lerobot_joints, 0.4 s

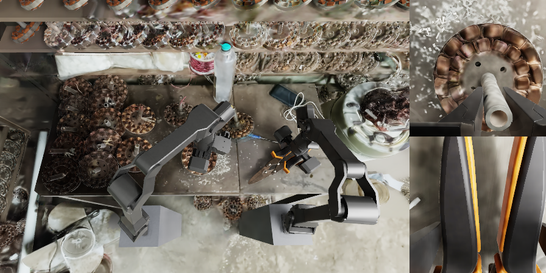R joints -5 92 55 -55 0 53, 250 -296 37, -4 -1 -100, -85 -53 3, 74. L joints -44 107 92 -77 1 61, 243 41 118, -4 2 -100, -97 25 5, 12. Camera 2 36 861, 37 0 -93, -1 -100 0
{"right_j1.pos": -4.8, "right_j2.pos": 91.8, "right_j3.pos": 54.9, "right_j4.pos": -55.1, "right_j5.pos": 0.4, "right_j6.pos": 53.2, "right_grip.pos": 87, "left_j1.pos": -43.8, "left_j2.pos": 107.1, "left_j3.pos": 91.8, "left_j4.pos": -77.4, "left_j5.pos": 0.6, "left_j6.pos": 60.8, "left_grip.pos": 14}

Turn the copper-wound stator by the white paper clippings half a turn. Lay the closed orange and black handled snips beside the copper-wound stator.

{"right_j1.pos": 1.7, "right_j2.pos": 90.6, "right_j3.pos": 55.8, "right_j4.pos": -57.1, "right_j5.pos": 0.0, "right_j6.pos": 75.7, "right_grip.pos": 65, "left_j1.pos": -44.4, "left_j2.pos": 103.8, "left_j3.pos": 88.2, "left_j4.pos": -76.6, "left_j5.pos": -0.7, "left_j6.pos": 117.0, "left_grip.pos": 0}
